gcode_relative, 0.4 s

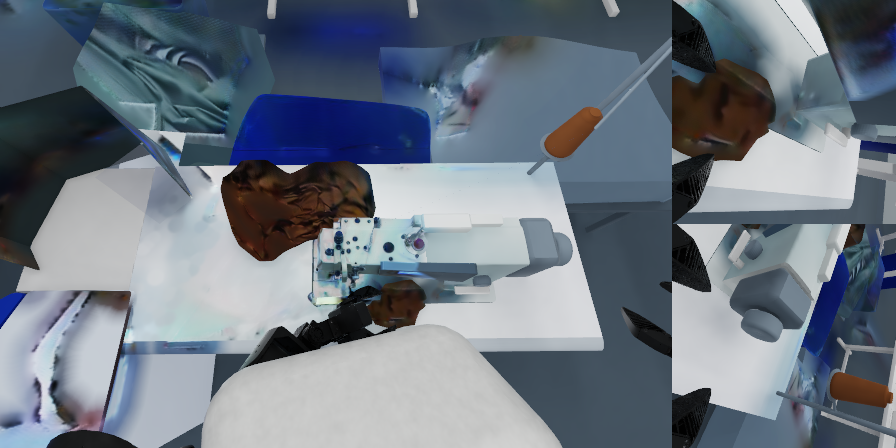R 275 -557 234, 71 37 -60, 50 -87 5, 92. L 259 -117 14, 33 -77 -55, -92 -39 0, 79. Camera 158 13 867, 36 1 -93, 3 -100 0

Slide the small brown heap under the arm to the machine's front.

T2 G91 G1 X0.6 Y-1.5 Z0.5 A-0.2 B-0.1 C0.3 S80.0
